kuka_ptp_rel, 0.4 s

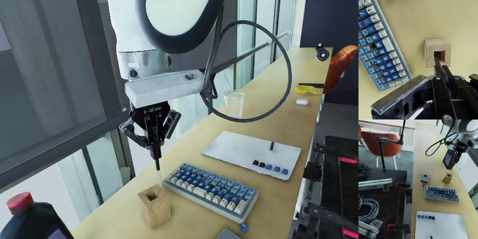R joints 18 37 5 -91 -3 130 48, 646 270 195, 1 2 -100, 40 92 2, 8. Camera 352 557 450, 56 -72 -41, -81 -57 -9

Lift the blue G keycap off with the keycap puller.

PTP_REL {A1 0.01, A2 2.52, A3 0.14, A4 3.10, A5 -0.29, A6 -0.75, A7 -0.26}
GRIP(0.1)
